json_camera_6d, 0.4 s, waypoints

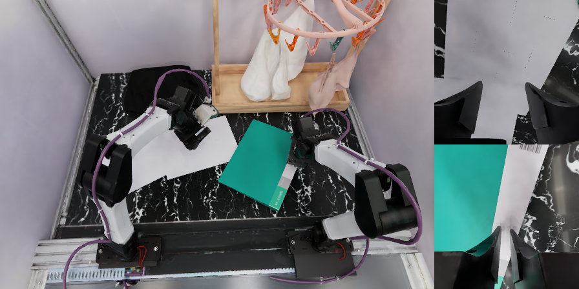R 281 64 939, 10 10 99, 96 24 -12, 14. L -96 -19 938, 33 22 92, 57 73 -38, 63. Camera 899, -1 -48 -88
{"right": {"position": [0.281, 0.064, 0.939], "rotation": [0.248, -0.966, 0.070, 0.964, 0.239, -0.120], "gripper": 0.014}, "left": {"position": [-0.096, -0.019, 0.938], "rotation": [0.755, -0.646, -0.113, 0.568, 0.730, -0.380], "gripper": 0.063}}

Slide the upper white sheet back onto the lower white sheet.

{"right": {"position": [0.281, 0.064, 0.939], "rotation": [0.248, -0.966, 0.070, 0.964, 0.239, -0.120], "gripper": 0.014}, "left": {"position": [-0.059, 0.031, 0.933], "rotation": [0.877, -0.476, -0.069, 0.403, 0.805, -0.436], "gripper": 0.046}}
